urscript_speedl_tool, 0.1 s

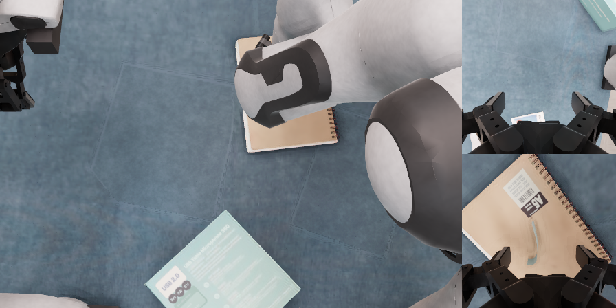R 103 970 416, 0 100 0, 86 0 -52, 85. L -249 702 322, 1 100 -1, -1 -1 -100, 85. Camera 1020, 0 96 29, 100 0 0

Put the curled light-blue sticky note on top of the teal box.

speedl(in_tool([-0.003, 0.002, 0.007, -0.01, 0.00, -0.03]), a=5) # right
rq_move(0) # right
speedl(in_tool([0.000, 0.000, 0.000, 0.00, 0.00, 0.00]), a=5) # left
rq_move(0) # left
